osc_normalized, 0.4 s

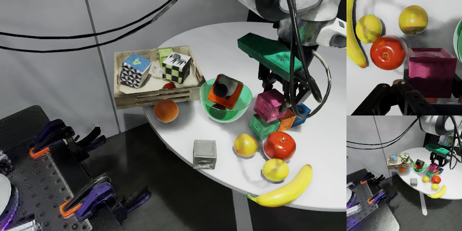R 629 -228 140, 0 0 -100, 26 97 0, 50. Camera 163 -394 519, 46 54 -70, 76 -65 -1

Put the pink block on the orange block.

[0.208, 0.008, -0.028, 0.004, 0.002, -0.039, 0.74]
